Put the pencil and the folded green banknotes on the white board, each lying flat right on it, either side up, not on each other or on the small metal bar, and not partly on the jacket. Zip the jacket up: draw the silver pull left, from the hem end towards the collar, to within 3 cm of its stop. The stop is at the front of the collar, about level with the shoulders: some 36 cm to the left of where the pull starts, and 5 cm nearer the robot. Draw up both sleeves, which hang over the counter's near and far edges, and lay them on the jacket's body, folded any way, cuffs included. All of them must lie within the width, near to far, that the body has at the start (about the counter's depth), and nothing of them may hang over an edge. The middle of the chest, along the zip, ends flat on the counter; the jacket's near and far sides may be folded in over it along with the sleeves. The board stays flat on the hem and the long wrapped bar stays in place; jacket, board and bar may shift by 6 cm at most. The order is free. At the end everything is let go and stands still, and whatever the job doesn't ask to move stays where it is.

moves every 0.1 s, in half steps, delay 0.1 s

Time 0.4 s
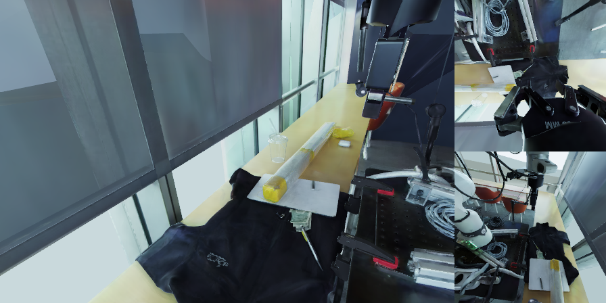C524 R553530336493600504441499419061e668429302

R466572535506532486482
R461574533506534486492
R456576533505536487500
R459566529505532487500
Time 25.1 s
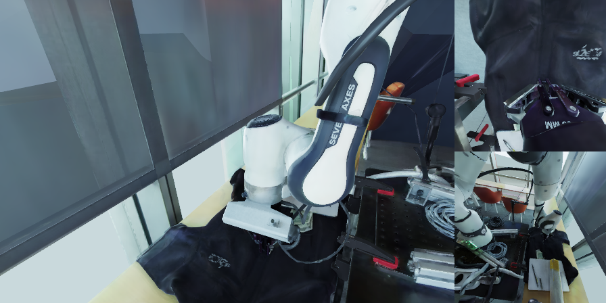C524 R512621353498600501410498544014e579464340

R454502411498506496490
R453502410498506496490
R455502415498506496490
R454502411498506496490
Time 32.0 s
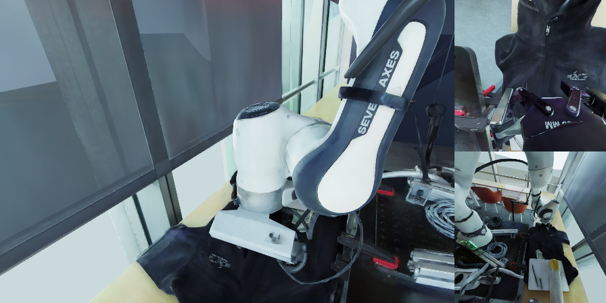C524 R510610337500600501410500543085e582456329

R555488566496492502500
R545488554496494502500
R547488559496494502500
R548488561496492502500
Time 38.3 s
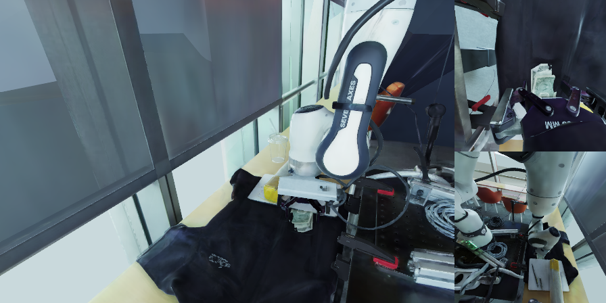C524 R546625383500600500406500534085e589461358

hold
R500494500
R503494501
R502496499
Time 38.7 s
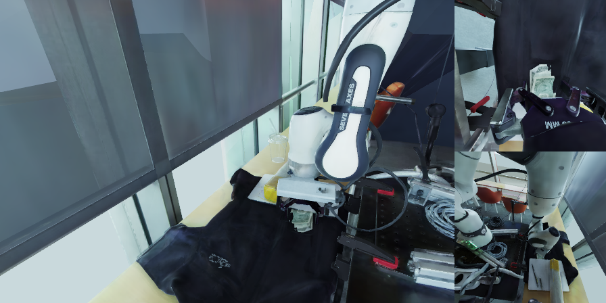C524 R545626384499600500406499535085e588462357

R502496499
R502496499
R502496499
R502496499
R502496499
R502496499
R502496499
R502496499
R504496498
R504496498
R504498498
R505498497
R505498497
R504498498499500498460
R502498499499500498460
R500500500499500498460
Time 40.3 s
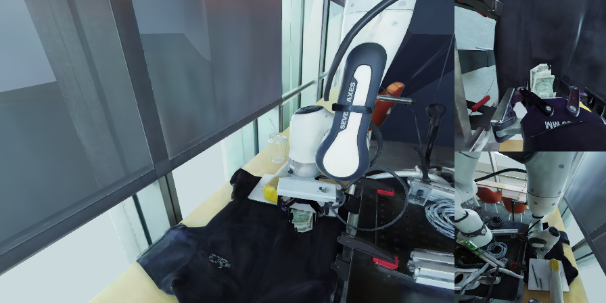C524 R545625384499600500406499535077e588461357

R502500499499500498460
R500500500499500498460
R500504500500500500460
R498506501500500500460
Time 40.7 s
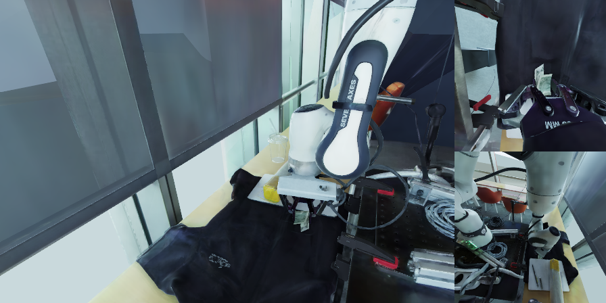C524 R545624384500600500406500535038e589460357

R501514497500500500467
R500520496497500499474
R500520496497500499487
R500520496
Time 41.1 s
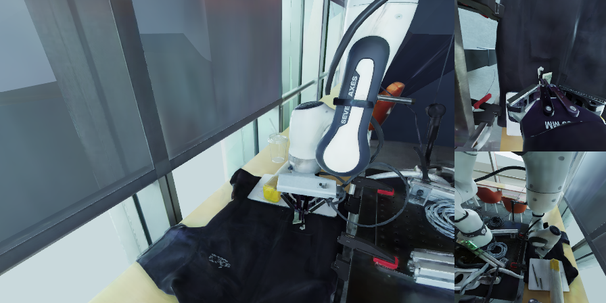C524 R545623384499600501406499535002e589459356

R500520496
R500520496
R500520496
R500520496
R500520496
R500520496
R500520496
R500520496
R500520496
R500520496
R500520496
R500520496
R500520496
R500520496
R500520496
R498494496
R496466497
R477446503497490499540
R457428508498480501540
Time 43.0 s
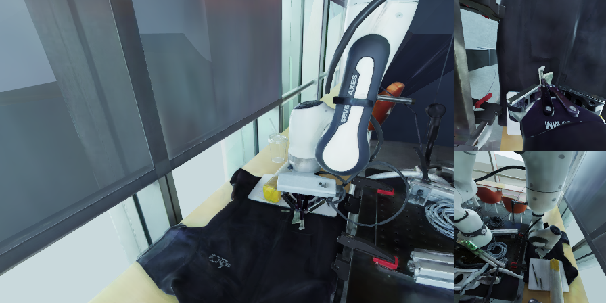C524 R545622384500600500406500535002e590458356

R459438507498480501540
R470458506500484500540
R485480505500490500540
R493494504500492500540
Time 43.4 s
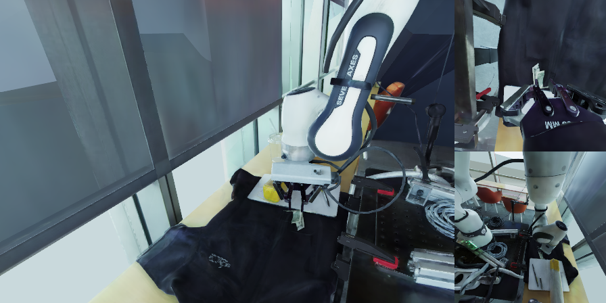C524 R541614385500600500405500530036e593454354

R495500503500492500540
R493500504500492500539
R493500504500494500530
R493500504501496502520
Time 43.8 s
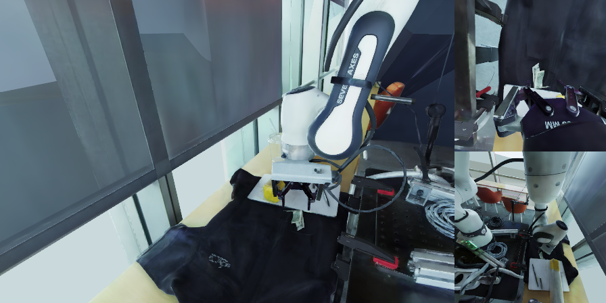C524 R541613385501600500404500528073e593453354

R495500503499498503511
R496500502
hold
hold
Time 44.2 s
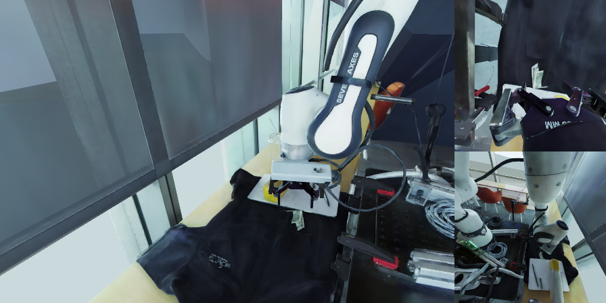C524 R540613385500600500404500526089e593453354

hold
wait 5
R497524504500498500500
R495540507500494500500
R492554511500492500500
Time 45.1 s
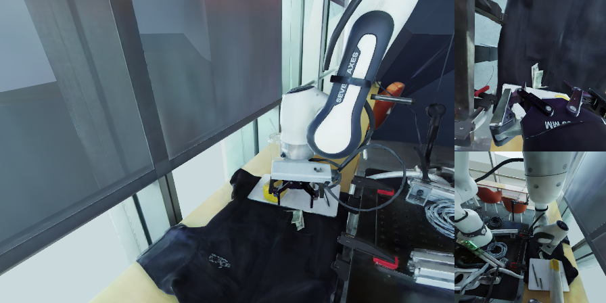C524 R540614385500600499403500526089e593454355

R491554513502492499500
R492552511
R494544510
R495536512
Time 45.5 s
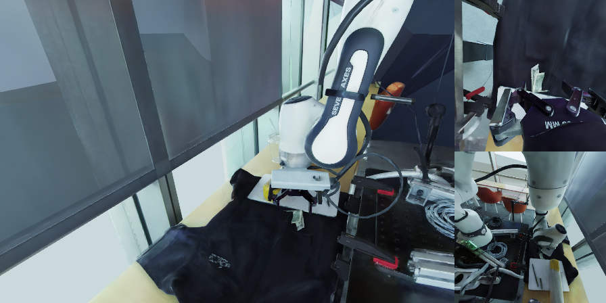C524 R540620385500600499403500523089e590458357

R496524511
R496522511
R498520510
R500522509
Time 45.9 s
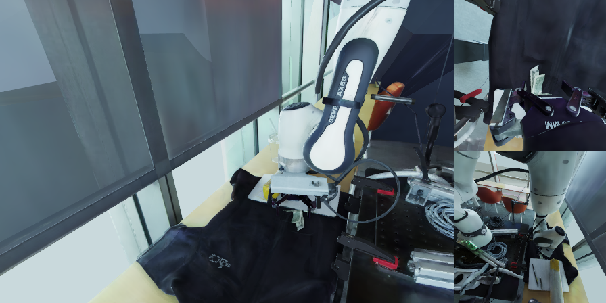C524 R539624385500600499403500523089e589462358

R500526509
R500520509
R501516511
R501510511
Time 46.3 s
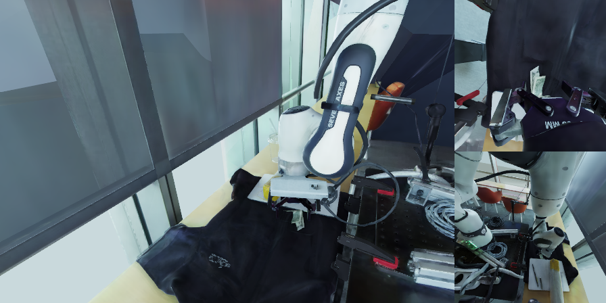C524 R539626385500600498403500523089e588463359

R501506511
R501506511
R501504511
R502504508
R500504504
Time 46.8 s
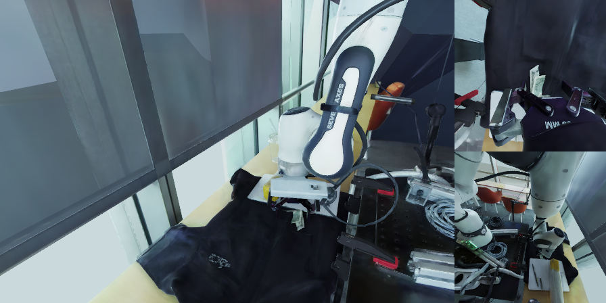C524 R539626386500600499403500523089e587464359

hold
hold
hold
hold
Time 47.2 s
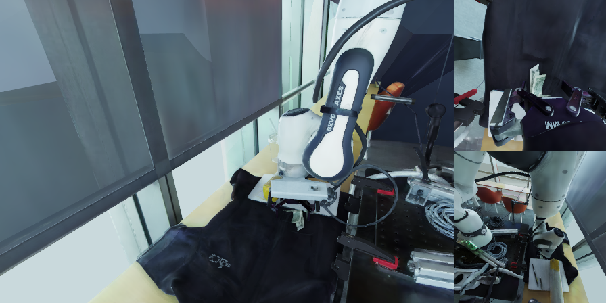C524 R539627386500600500402500522089e587464358

hold
hold
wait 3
R502500499498502501460
R502500499498502501460
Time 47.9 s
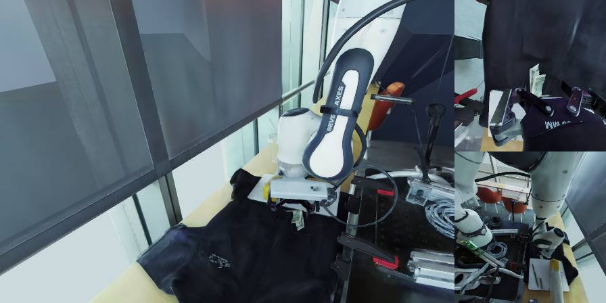C524 R539627387500600500402500522087e587464358

R502500499498502501460
R502500499498502501460
R501500497498502501460
R501500497498502501460
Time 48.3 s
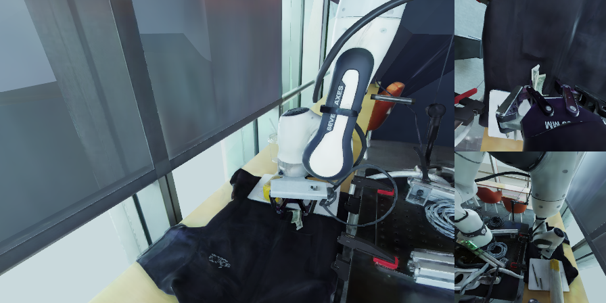C524 R539626387500600501402500522053e587464358

R504504491497502499460
R506508490497502499460
R506508490497502499460
R506508490497502499460
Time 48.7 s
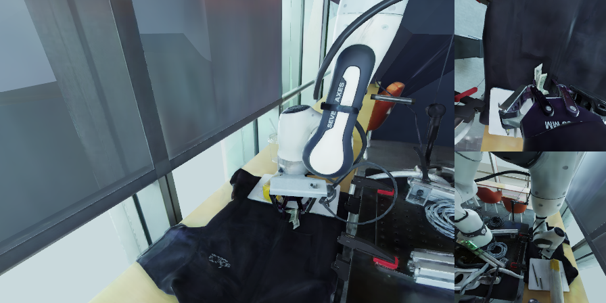C524 R539625387500600501402499522042e587463358

R504508491
R504508491
R504508491
R504508491
R504508491
R504508491
R504508491
R504508491
R504508491
R504508491
R504508491
R504508491
R504496494497502499540
R500482496497502499540
R496484496497498499540
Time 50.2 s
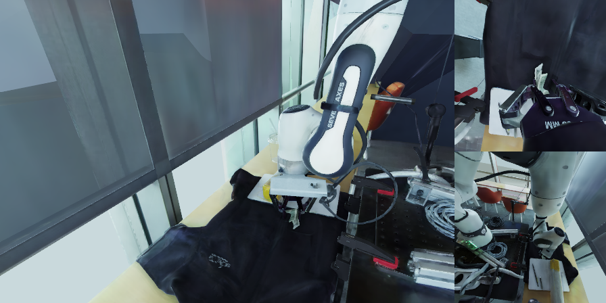C524 R539625387500600501402499522046e587463358

R488484495497494499539
R486484494497492499530
R489486492497492499521
R496488491496492497512
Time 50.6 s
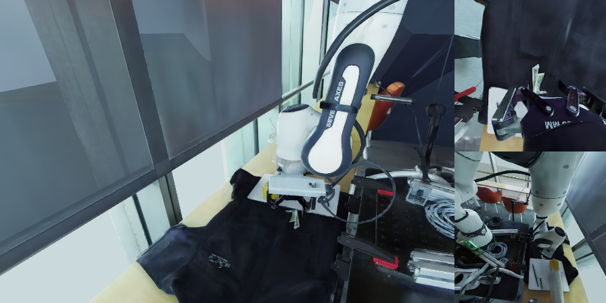C524 R537624388499600501402498522082e587463358

R500488491496492497500
R501490493496494497500
R501490493496494497500
R501490493496494497500
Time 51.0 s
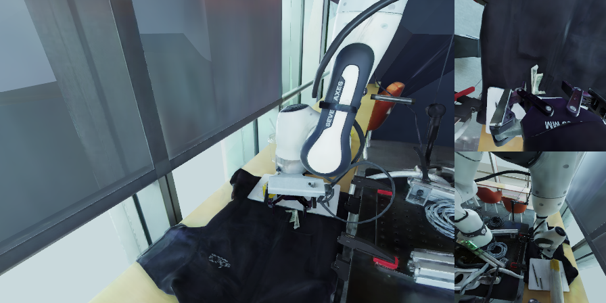C524 R536624388499600501402498521089e587463358

R502488495
R503490496
R504492498
R504496500
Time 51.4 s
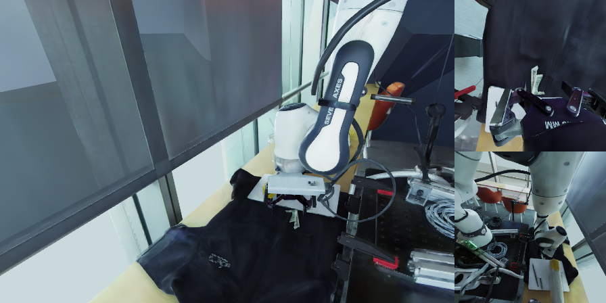C524 R536623387500600500402500518089e588462358

R504498498
R504500498
R503500496
R503500496
hold
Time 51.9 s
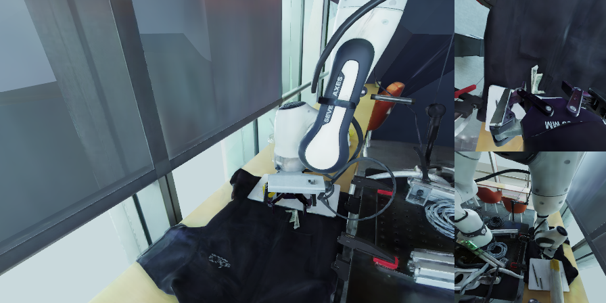C524 R536623387500600499402500518089e588462358

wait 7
R498504505
R498508510502502499500
R496512515
R497514521502504499500
R495516522
R495522522
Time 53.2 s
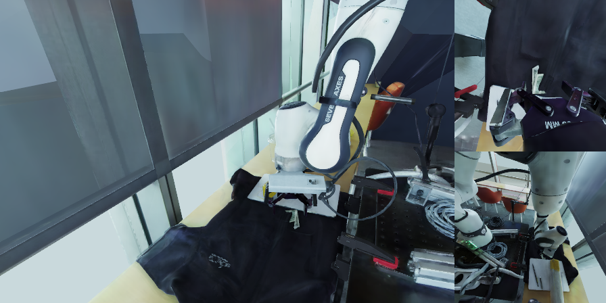C524 R537623387500600499402500518089e588462358

R494528519
R494532514
R493538513
R491540513
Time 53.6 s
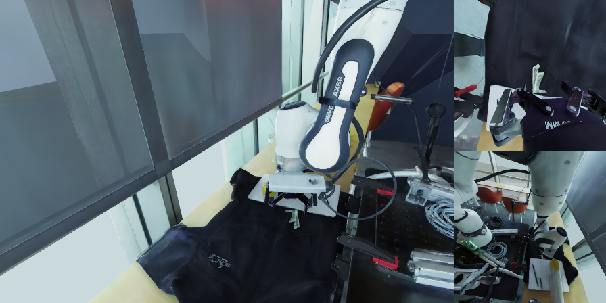C524 R537623388500600499402500519089e588462359

R490538516
R488532517
R488528517
R488524517
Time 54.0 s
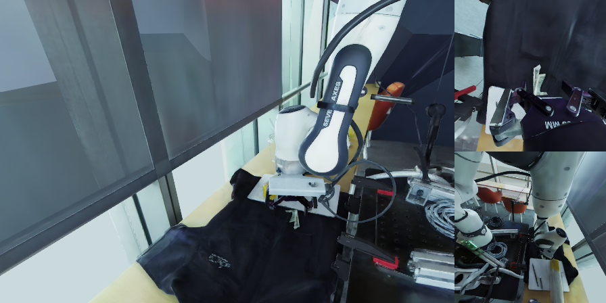C524 R538626387501600499402501519089e588464359

R490522516
R491520513
R493516508
R495508503
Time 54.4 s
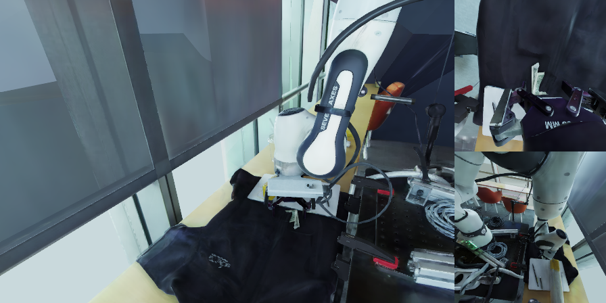C524 R537628389500600500402500520089e587466360

R497502499
R498496496
R500494496
R501494497
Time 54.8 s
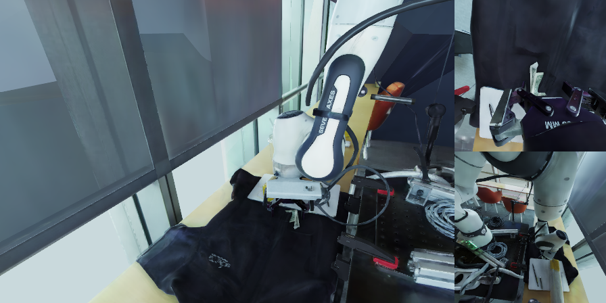C524 R536629390500600500402500519089e586468360

R502494499
R504494498
R504494498
R502494499
R502494499
R502494499
R503494496
R503496496
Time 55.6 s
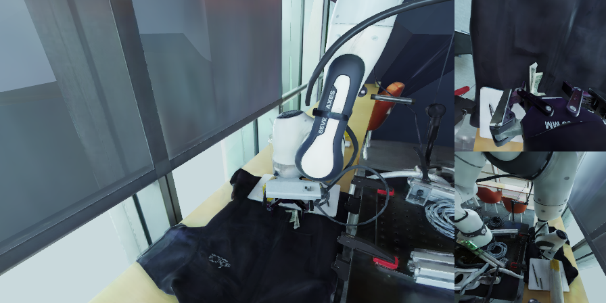C524 R536629390500600500402500520089e586467360

R504498496
R504498496
R505500497
R504498498
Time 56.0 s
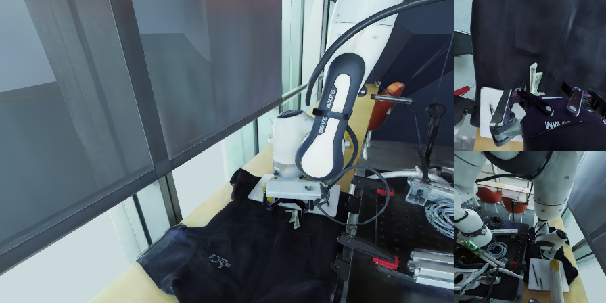C524 R536629390500600500402500520089e586467360

hold
hold
hold
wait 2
R500502500498500501460
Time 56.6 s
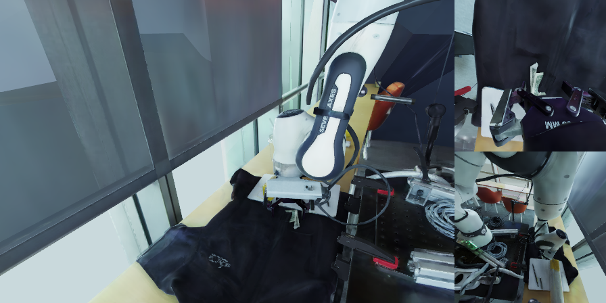C524 R536628389500600500402500520089e586467360

R500502500498500501460
R500502500498500501460
R500502500500500500460
R496504500501500502460
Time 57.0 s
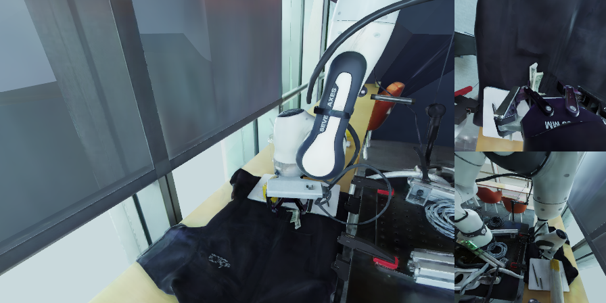C524 R537628389501600500402501521062e586466359

R488510504501498502460
R487514504501498502460
R485518505501498502460
R484520504501498502460
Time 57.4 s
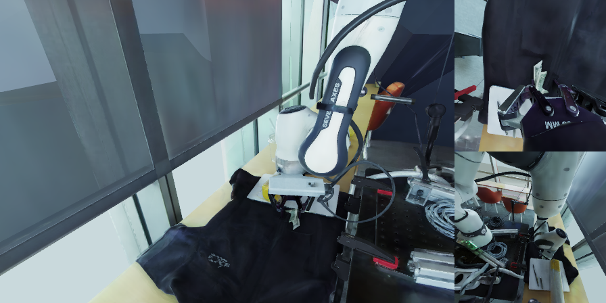C524 R538626389501600500402501521047e587464359

R484522504499498503460
R484524504499498503460
R486524503499498503460
R486524503499498503460
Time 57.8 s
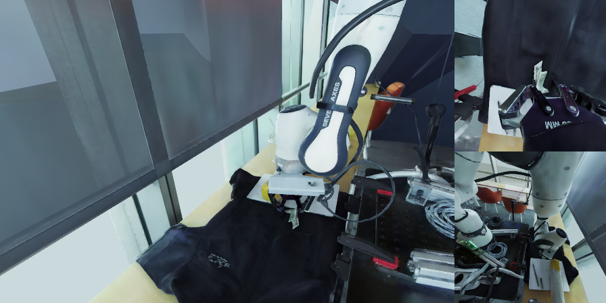C524 R538625389501600500402501521044e587464359

R486524503
R484524504
R484524504
R484524504
R484524504
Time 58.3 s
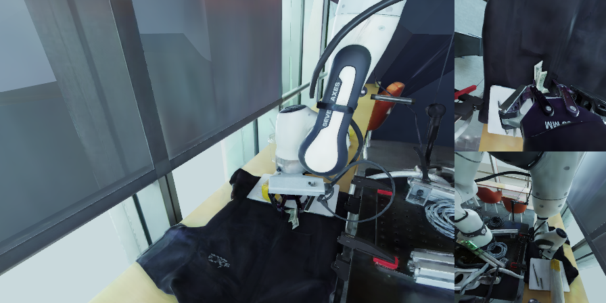C524 R538625389501600500402501521043e587464359

R484524504
R486524503
R486524503
R486524503
R486524503
R486524503
R486524503
R495522494
R503520483
R514520471499502503490
R529520459498506501490
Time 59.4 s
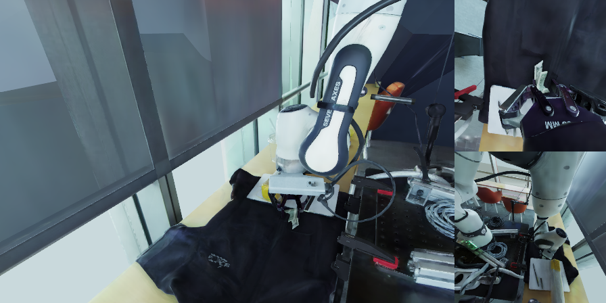C524 R538625389500600500402500521042e588463359

R538522450497510499460
R546524444498512496462
R548526440497510495464
R545528446496508493467
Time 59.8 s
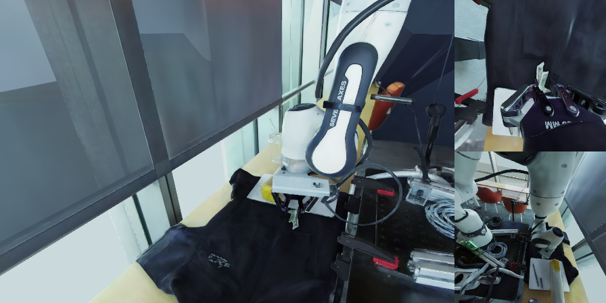C524 R540624387497600502403496526033e588462358

R545530451496506493469
R544532454494504492471
R540532455496504493473
R539532458496506493479
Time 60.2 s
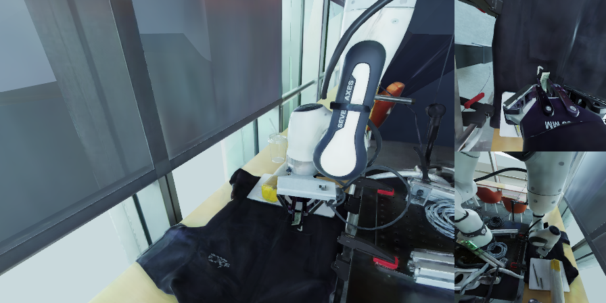C524 R543624384497600502404497529019e588460356

R541534457496506493484
R539536458496506493488
R534538465496504493491
R530540471497502495500
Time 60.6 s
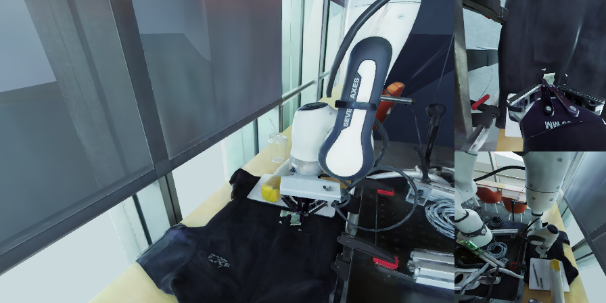C524 R545623381498600501405498531000e588459355

R514532484
R504526494
R504526494
R504526494
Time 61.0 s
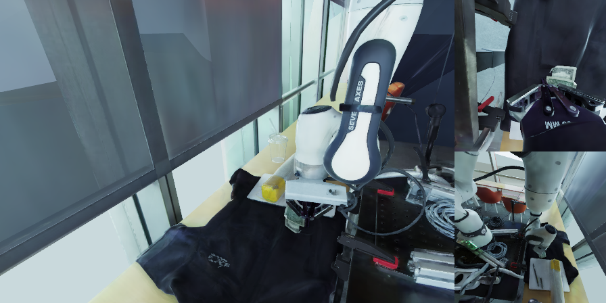C524 R548625379499600500405499531000e588459354

R504524494
R503522492
R503520492
R500518491
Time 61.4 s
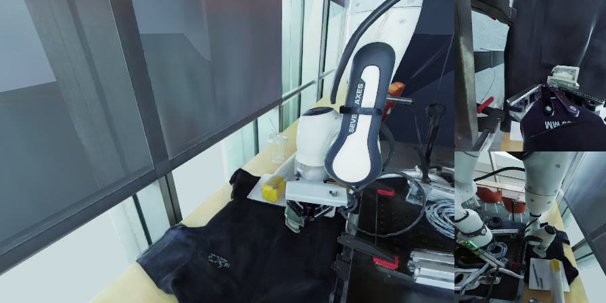C524 R549626379499600501405499532000e588460355

R496512491
R488506495
R488506495
R488506495
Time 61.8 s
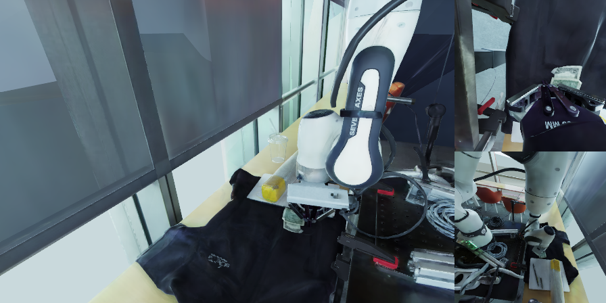C524 R550627379500600500405500532000e587461355

R494482496
R497458499
R482446504498504501540
R466434512498508501540
R458438514498508501540
R455446518498506501540
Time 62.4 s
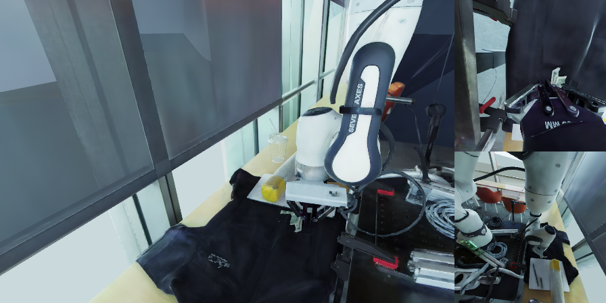C524 R549625379500600500406500533018e588460354

R460458518498504501540
R466468517498502501540
R468474516499502503540
R468476516499502503539
